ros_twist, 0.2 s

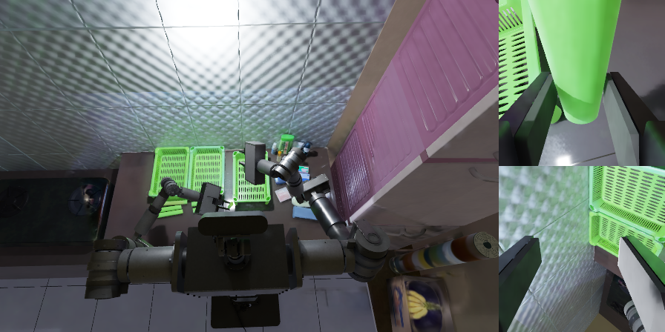R 425 -22 429, 60 43 -68, -76 4 -65, 40. L 323 57 130, -4 -75 -66, -94 25 -22, 23. Camera -132 -33 1419, 46 -2 -89, -4 -100 0

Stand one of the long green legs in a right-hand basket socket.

right_twist: {linear: {x: 0.000, y: 0.000, z: 0.000}, angular: {x: 0.00, y: 0.00, z: 0.00}}
right_gripper: {position: 0.040}
left_twist: {linear: {x: 0.046, y: -0.024, z: 0.070}, angular: {x: -0.52, y: 0.54, z: 0.68}}
left_gripper: {position: 0.021}
